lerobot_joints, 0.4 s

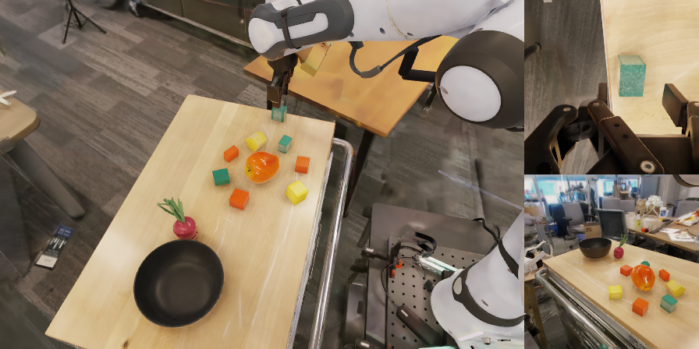R joints -14 25 -25 -101 13 124 -38, 525 -383 74, 0 0 -100, 11 99 0, 55. Camera 384 329 722, 15 -57 -81, -97 -26 0
{"j1.pos": -14.0, "j2.pos": 25.1, "j3.pos": -25.3, "j4.pos": -101.4, "j5.pos": 13.0, "j6.pos": 123.7, "j7.pos": -37.7, "grip.pos": 63}

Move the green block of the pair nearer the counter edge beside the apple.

{"j1.pos": -14.5, "j2.pos": 28.1, "j3.pos": -24.3, "j4.pos": -103.3, "j5.pos": 14.8, "j6.pos": 128.4, "j7.pos": -39.1, "grip.pos": 63}
